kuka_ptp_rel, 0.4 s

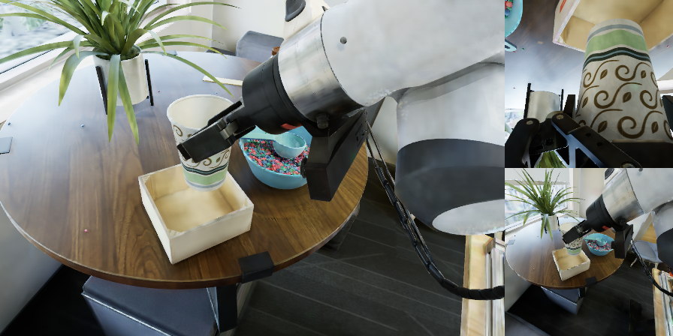R joints -67 -19 87 -130 -3 171 30, 629 240 159, 70 1 -72, 0 100 1, 82. Camera 422 517 419, 32 -67 -67, -85 -51 11

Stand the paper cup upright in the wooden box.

PTP_REL {A1 -9.17, A2 -1.42, A3 10.07, A4 -0.98, A5 0.61, A6 5.18, A7 0.23}
GRIP(81.8)
